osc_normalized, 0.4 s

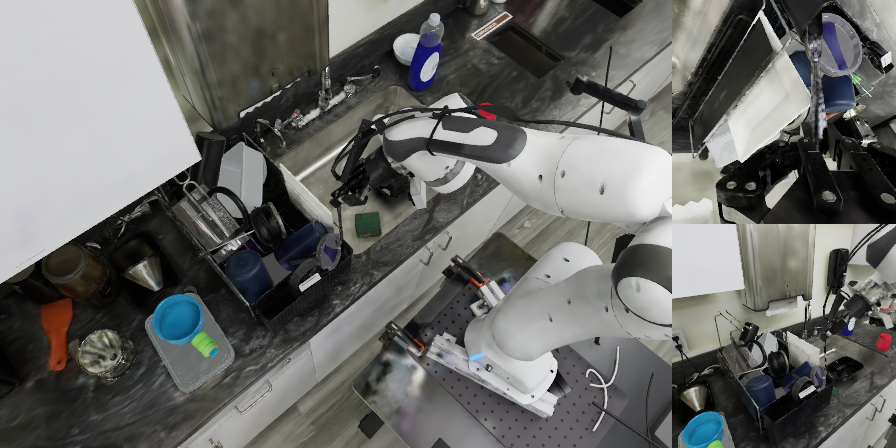R 450 88 440, 38 59 -71, -57 76 32, 20. Camera 69 466 1367, 32 -32 -89, -70 -71 0

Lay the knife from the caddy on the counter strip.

[0.114, -0.157, 0.495, -0.055, 0.027, 0.042, 0.99]
